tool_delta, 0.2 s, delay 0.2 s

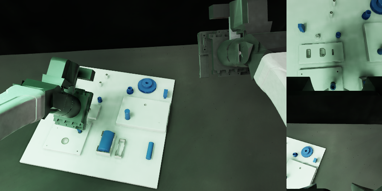R 181 502 478, -10 69 71, 99 2 13, 70. L -180 660 417, 13 87 47, 97 -1 -25, 29. Camera 717, 0 78 63, 100 0 0

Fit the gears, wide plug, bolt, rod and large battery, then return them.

R500500500500500500499 L500494497500501501499
